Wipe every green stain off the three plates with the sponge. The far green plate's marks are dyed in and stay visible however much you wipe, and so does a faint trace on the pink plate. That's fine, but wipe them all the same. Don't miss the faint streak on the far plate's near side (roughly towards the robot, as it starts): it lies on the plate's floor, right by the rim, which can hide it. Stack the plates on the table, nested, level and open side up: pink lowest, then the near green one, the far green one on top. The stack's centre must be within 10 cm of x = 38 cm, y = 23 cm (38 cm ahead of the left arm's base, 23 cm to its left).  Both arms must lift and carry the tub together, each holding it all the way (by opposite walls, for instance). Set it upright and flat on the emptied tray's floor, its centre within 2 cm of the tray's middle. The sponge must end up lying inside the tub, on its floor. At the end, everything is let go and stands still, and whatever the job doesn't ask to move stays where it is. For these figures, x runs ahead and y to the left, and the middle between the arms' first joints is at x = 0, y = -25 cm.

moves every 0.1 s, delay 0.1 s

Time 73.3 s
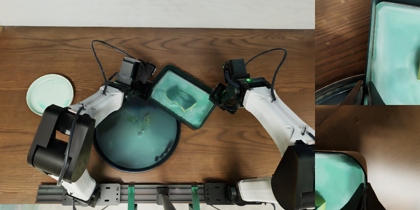C570 R556678315500598522580514442003 L490683335546578543583479448006

R453482474508499498498 L458463479511502496495
R454484471507500498498 L459465478511502496496
R454485470506500498498 L459466477511503496496
R455487470505500499498 L459468476510503496496
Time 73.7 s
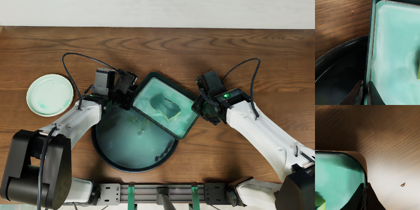C570 R540676305500597524581514443003 L473681324546577544583479449005

R455489470506500499498 L460468476510503497496
R456489470506501498498 L461469477511503497496
R457489469506501498498 L461469477512503496496
R458496473506501498498 L464477480512503496496
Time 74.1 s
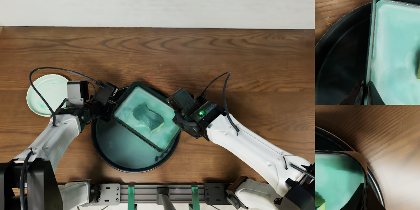C570 R523676293500597525581515443003 L457680312546578543584479449005

R459504478506500498498 L466485482512503496496
R473516489505500498498 L481497493512503496496
R488525497505500498498 L494505502512503496496
R499527502504500498498 L504507508511503496496
